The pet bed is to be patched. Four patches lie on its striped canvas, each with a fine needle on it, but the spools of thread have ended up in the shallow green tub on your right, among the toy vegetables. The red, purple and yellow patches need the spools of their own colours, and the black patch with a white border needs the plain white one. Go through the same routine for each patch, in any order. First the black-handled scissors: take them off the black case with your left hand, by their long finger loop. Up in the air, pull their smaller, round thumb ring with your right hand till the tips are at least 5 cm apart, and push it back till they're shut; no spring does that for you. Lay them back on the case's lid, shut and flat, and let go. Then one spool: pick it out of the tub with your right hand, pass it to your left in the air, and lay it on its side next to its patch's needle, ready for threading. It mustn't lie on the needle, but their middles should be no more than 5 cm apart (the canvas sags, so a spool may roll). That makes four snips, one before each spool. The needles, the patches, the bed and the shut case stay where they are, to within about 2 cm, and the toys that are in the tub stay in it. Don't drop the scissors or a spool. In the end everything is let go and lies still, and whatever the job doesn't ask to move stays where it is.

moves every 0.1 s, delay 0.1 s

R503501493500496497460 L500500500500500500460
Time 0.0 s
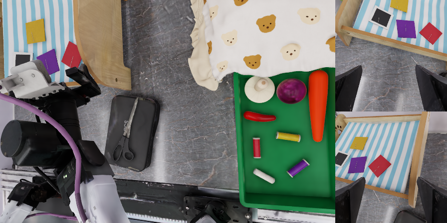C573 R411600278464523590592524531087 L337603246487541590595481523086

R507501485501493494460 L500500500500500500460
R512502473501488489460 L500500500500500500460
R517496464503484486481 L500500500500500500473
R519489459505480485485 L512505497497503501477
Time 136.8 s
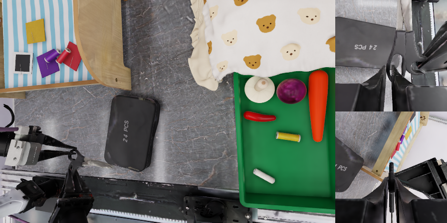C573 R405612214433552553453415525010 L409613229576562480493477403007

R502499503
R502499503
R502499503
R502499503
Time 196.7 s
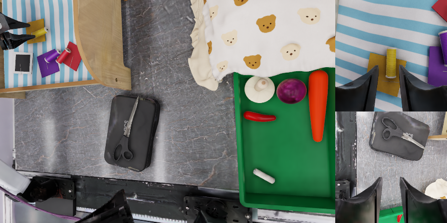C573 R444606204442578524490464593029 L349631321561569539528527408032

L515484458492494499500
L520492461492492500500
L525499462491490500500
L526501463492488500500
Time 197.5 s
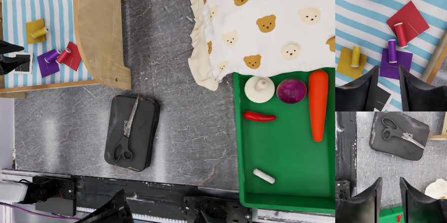C573 R444606204442578524490464593029 L360620297554574539542517411032

L520504476496488501500
L520502477497487501500
L518506476496485501500
L522509470494484501500
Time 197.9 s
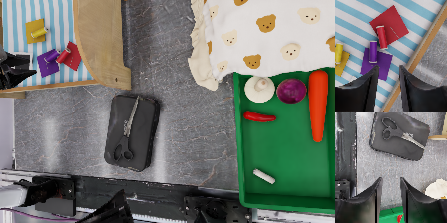C573 R444606204442578524490464593029 L367619287549577541551513415032

L520507476496487501500
L519507476496486501500
L518510476496484501500
L522513470494483501500
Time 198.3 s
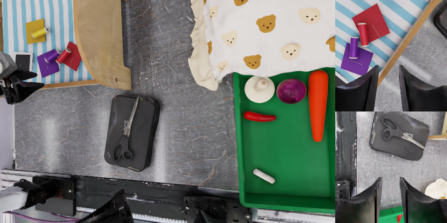C573 R444606204442578524490464593029 L374619277544579542560510420032

L519512476496486501500
L518512477496485501500
L517514476496484501500
L520518471495483502500
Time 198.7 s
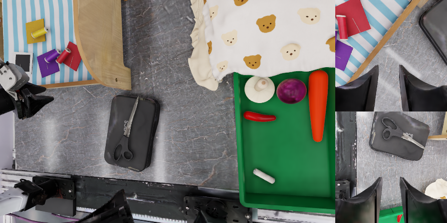C573 R444606204442578524490464593029 L381620267538582543568506427032

L518516477496486502500
L517516477496485502500
L516518476496483502500
L518522470495482502500
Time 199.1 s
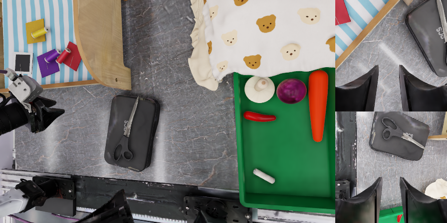C573 R444606204442578524490464593029 L388621259535584542574504433032

L516520474496486502500
L514520475496485502500
L514521474495483503500
L516525468494482504500
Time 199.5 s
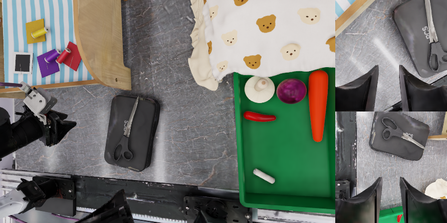C573 R444606204442578524490464593029 L395625249529586542582501442032

L513523473495485504500
L512528474494485504500
L511532474494484505500
L514536470494483506500
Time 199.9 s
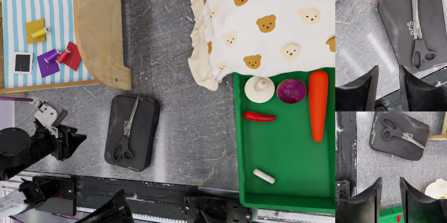C573 R444606204442578524490464593029 L402627239526587542588497452032

L512534474494487507500
L509535477495487506500
L506535481497488506500
L506534482498489506500
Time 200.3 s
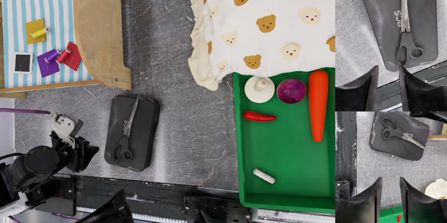C573 R444606204442578524490464593029 L408631231521590539591496459032

L506533483498491506500
L504532489499493506500
L499531494500494505500
L498529497501496505500
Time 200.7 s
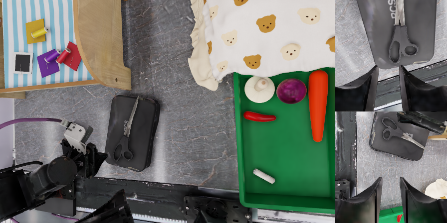C573 R444606204442578524490464593029 L411637224517591537594496467032

L499527498502497505500
L500525499502498505500
L499523500502498505500
L497524501502499505500
